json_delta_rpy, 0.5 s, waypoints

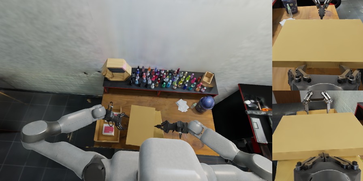R 294 -100 201, 8 79 -60, 99 -10 0, 0. L 305 114 201, -4 -70 -71, -100 6 0, 89. Camera 66 54 1296, 44 1 -90, 6 -100 2

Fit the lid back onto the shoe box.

{"right": {"position": {"x": 7.2, "y": 136.9, "z": 12.5}, "rotation": {"roll": -0.8, "pitch": -1.5, "yaw": 5.2}}, "left": {"position": {"x": 3.3, "y": 115.6, "z": -2.3}, "rotation": {"roll": -3.5, "pitch": -1.3, "yaw": 2.6}}}
